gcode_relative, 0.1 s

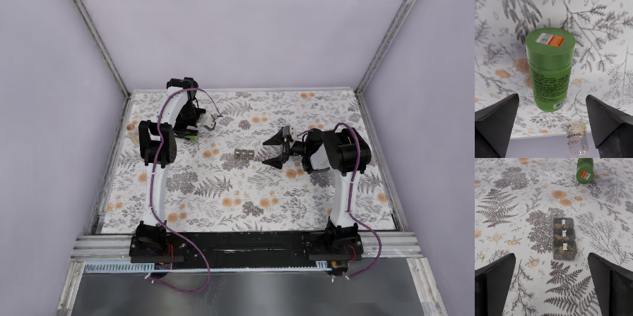R 349 -86 78, 8 100 -1, 100 -8 0, 86. L 478 250 68, -1 -3 -100, -97 23 1, 80. Camera -196 25 966, 51 0 -86, -1 -100 -1

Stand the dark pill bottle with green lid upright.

T1 G91 G1 X0.0 Y0.0 Z0.0 A0.0 B0.0 C0.0 S86.6
T2 G91 G1 X-0.1 Y-0.2 Z-4.2 A0.0 B0.0 C0.0 S80.8
